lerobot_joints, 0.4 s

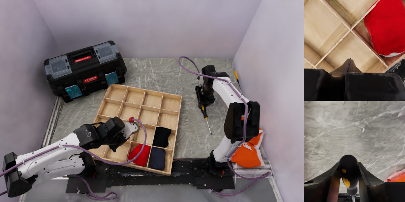R joints 5 99 76 -56 0 -1, 319 -280 89, 18 2 -98, 10 -99 0, 27. L joints -58 48 39 -49 0 1, 103 142 104, 27 -44 -86, -85 -52 0, 0. Camera -178 11 956, 52 -2 -86, -1 -100 1
{"right_j1.pos": 4.7, "right_j2.pos": 98.9, "right_j3.pos": 75.5, "right_j4.pos": -56.3, "right_j5.pos": -0.1, "right_j6.pos": -1.0, "right_grip.pos": 31, "left_j1.pos": -57.8, "left_j2.pos": 48.5, "left_j3.pos": 38.7, "left_j4.pos": -49.3, "left_j5.pos": 0.0, "left_j6.pos": 0.8, "left_grip.pos": 0}

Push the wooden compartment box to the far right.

{"right_j1.pos": 4.5, "right_j2.pos": 97.0, "right_j3.pos": 80.3, "right_j4.pos": -64.6, "right_j5.pos": -0.2, "right_j6.pos": -0.7, "right_grip.pos": 0, "left_j1.pos": -57.8, "left_j2.pos": 48.5, "left_j3.pos": 38.7, "left_j4.pos": -49.3, "left_j5.pos": 0.0, "left_j6.pos": 0.8, "left_grip.pos": 0}
